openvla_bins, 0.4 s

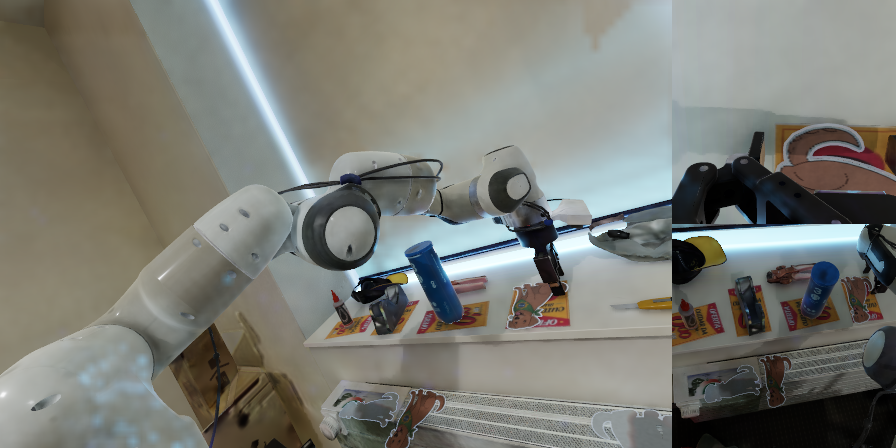R 522 142 639, 45 89 4, -59 33 -74, 87. Camera 400, -45 -89 -4

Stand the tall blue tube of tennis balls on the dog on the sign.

114 110 126 134 128 132 254
